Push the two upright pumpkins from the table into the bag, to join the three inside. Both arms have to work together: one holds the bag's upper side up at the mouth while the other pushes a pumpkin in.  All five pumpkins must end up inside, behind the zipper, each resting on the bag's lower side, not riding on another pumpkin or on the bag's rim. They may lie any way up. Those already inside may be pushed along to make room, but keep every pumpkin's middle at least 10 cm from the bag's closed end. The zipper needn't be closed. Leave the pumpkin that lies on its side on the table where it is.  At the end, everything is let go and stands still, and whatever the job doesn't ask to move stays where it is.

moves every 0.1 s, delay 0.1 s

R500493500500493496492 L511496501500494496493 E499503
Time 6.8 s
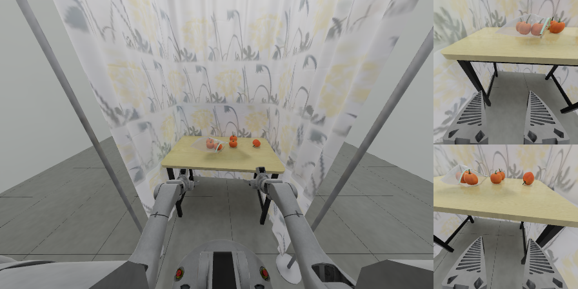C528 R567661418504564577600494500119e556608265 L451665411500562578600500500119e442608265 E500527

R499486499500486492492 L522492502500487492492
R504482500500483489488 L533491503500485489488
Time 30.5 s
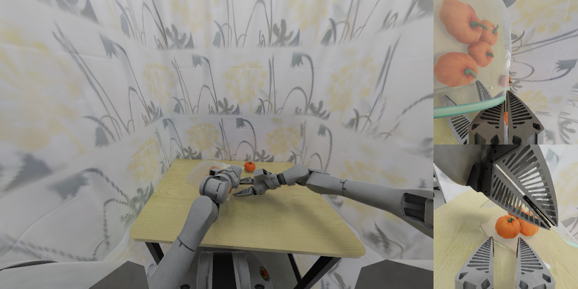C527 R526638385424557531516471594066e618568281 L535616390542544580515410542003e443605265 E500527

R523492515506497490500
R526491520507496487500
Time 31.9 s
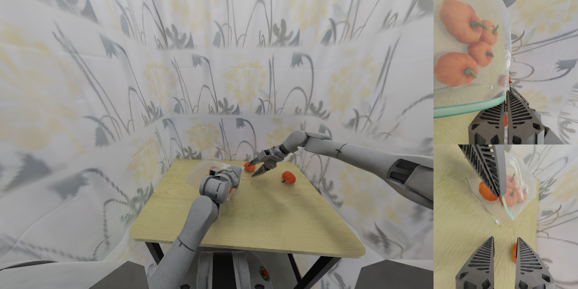C527 R553629411457582539479449583063e613557297 L535616390542544580515410542003e443605265 E500527

R512489523506496490500
R512489523506496490494
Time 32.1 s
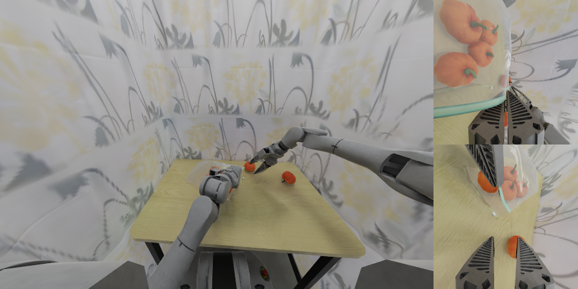C527 R556626416462583541473447581063e612556300 L535616390542544580515410542003e443605265 E500527

R517489527507496487494
R513489523506496489500
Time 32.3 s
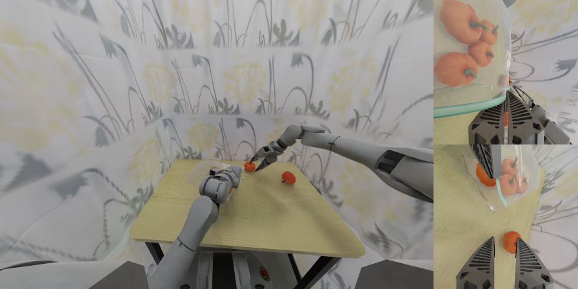C527 R561625422470584545465447577056e610554303 L535616390542544580515410542003e443605265 E500527

R511490522505496490500
R514493523505496489500
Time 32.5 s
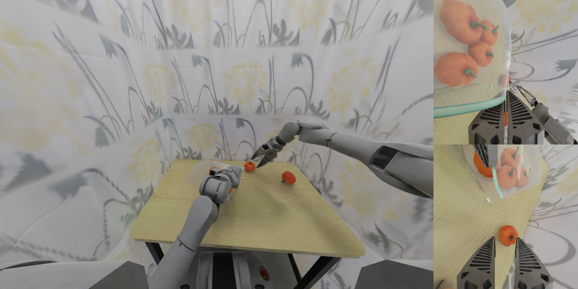C527 R563624425473585546461447575056e608553305 L535616390542544580515410542003e443605265 E500527

R512492522505496490500
R506494514503497493500
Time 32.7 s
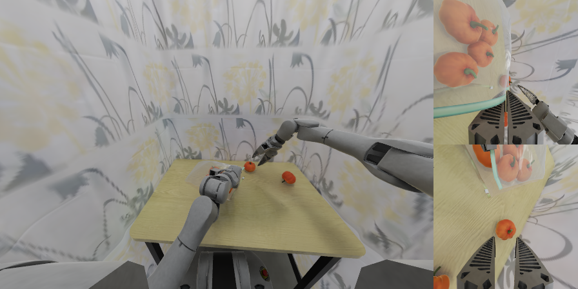C527 R566622429479585548454448572056e606552308 L535616390542544580515410542003e443605265 E500527

R504499512503498495500
R505503512503498494500
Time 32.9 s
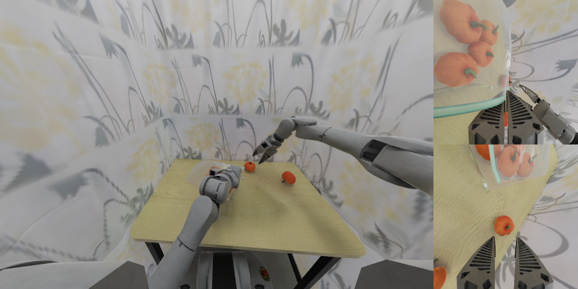C527 R567623432482585550452448571056e605552309 L535616390542544580515410542003e443605265 E500527

R505504510502498494500
R503502509502498496500
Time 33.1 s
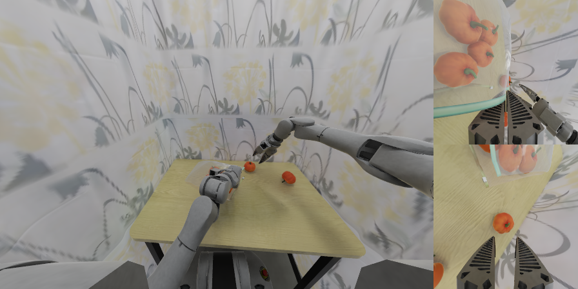C527 R568623433484585550450449570056e604552310 L535616390542544580515410542003e443605265 E500527

R503502508502498497500
R503503506501499497500
